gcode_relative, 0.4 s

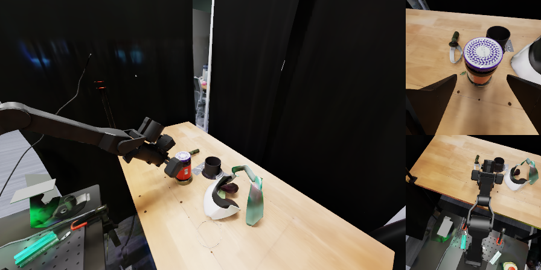R 487 130 117, 68 18 -71, 25 -97 0, 85. Camera 332 -320 501, 48 74 -47, 85 -53 3

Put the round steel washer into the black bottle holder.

G91 G1 X-5.5 Y-1.9 Z10.1 A-1.4 B4.3 C-0.1 S85.8
